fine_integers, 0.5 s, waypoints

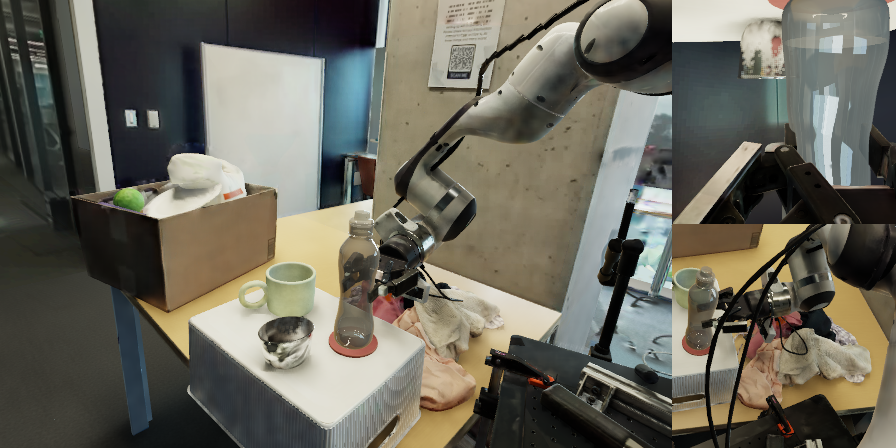R 584 -8 252, 11 98 -16, -99 11 2, 52. Camera 328 517 557, 48 -82 -30, -85 -52 5
58439,-787,25199,-12301,13986,10610,5227

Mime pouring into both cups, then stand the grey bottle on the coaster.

58485,-869,24898,-12289,14212,10598,8860
